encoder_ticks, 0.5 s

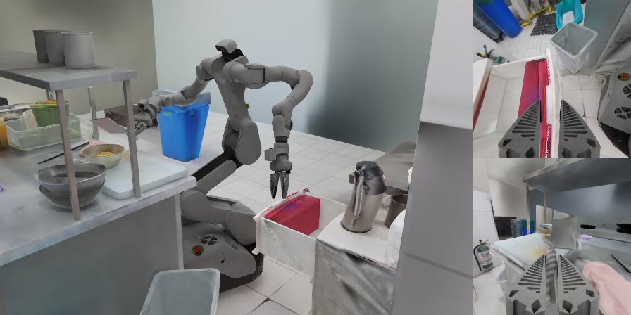R joints -78 -55 -12 -133 45 -20 12, 370 2 102, 61 77 -19, 79 -61 6, 29. L joints 158 -9 -47 -155 -26 49 -4, -135 539 -122, 29 40 -87, 32 -90 -31, 49. Base. Camera 840 1949 683, -45 -83 -34, -88 47 0
1163,1424,1910,536,2561,1822,2188,29,3844,1945,1513,284,1749,2609,2001,49,0,0,2048

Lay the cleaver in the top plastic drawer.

1236,1422,1841,546,2530,1818,2261,0,3889,1935,1468,227,1715,2607,1983,50,0,0,2048
